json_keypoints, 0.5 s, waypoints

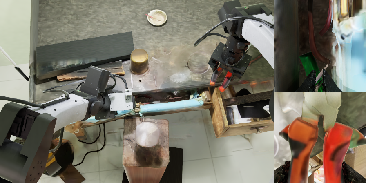R 411 -278 43, -9 -1 -100, -63 -77 6, 58. L 388 80 -42, 31 -34 -89, -94 0 -33, 11. Camera 25 30 836, 41 -3 -91, -11 -99 -1
{"right": {"points": [421.8, -277.3, 162.2, 435.6, -248.0, 40.3, 386.5, -307.9, 45.1]}, "left": {"points": [350.4, 120.4, 64.0, 373.3, 79.6, -47.6, 402.6, 79.6, -37.2]}}

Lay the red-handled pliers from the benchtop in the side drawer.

{"right": {"points": [399.3, -297.9, 176.4, 405.1, -286.2, 55.7, 376.7, -308.2, 57.6]}, "left": {"points": [334.3, 112.6, 126.2, 361.4, 71.3, 15.4, 394.6, 79.4, 26.2]}}
